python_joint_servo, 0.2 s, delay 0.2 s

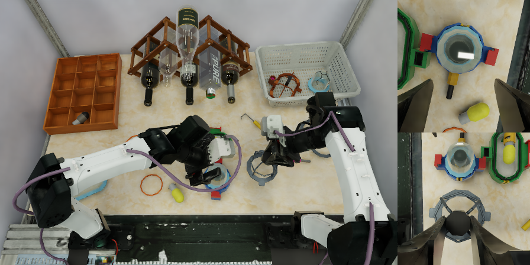R joints 1 67 68 -86 -51 -86, 180 -195 217, 4 79 -61, 100 -4 2, 28. L joints -57 89 66 -33 16 19, 179 -28 126, 7 -61 -79, -99 -15 3, 76. Camera -153 -37 957, 48 4 -87, 0 -100 -4
right.servo_j([0.022, 1.166, 1.181, -1.502, -0.896, -1.508])
right.gripper.move(0.028)
left.servo_j([-0.991, 1.554, 1.160, -0.573, 0.276, 0.339])
left.gripper.move(0.076)

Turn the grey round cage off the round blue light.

right.servo_j([-0.414, 1.084, 1.098, -1.625, -0.863, -1.634])
right.gripper.move(0.000)
left.servo_j([-1.090, 1.715, 1.433, -0.776, 0.012, 0.040])
left.gripper.move(0.078)
